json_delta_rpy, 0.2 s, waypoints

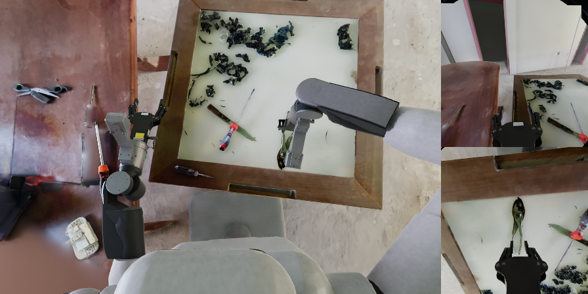R 376 -202 57, 2 0 -100, 27 96 0, 30. L 461 225 174, 95 -13 -29, -14 -99 -1, 70. Camera 161 -20 893, 21 5 -98, -6 -100 -7

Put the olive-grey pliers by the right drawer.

{"right": {"position": {"x": -5.1, "y": -1.7, "z": -6.8}, "rotation": {"roll": 0.0, "pitch": 0.0, "yaw": -0.5}, "grip": 0.85}}
